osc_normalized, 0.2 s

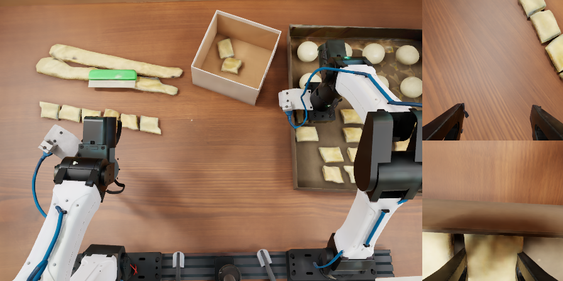R 379 -231 25, 0 11 -99, 100 1 0, 36. L 243 329 126, 32 55 -77, 85 -53 -2, 52. Camera 38 27 919, 29 0 -96, -2 -100 -1

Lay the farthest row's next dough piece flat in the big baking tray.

[-0.003, 0.004, -0.002, 0.000, 0.000, 0.000, 0.26, 0.000, 0.000, 0.000, 0.000, 0.000, 0.000, -0.12]
